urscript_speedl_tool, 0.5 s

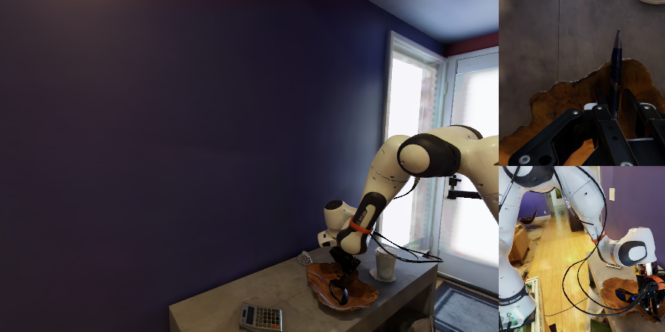R 417 580 978, 29 92 25, 58 4 -81, 23. Camera 635, 0 13 99, 100 1 0

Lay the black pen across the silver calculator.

speedl(in_tool([0.001, -0.001, 0.001, 0.00, 0.00, 0.00]), a=5)
rq_move(188)
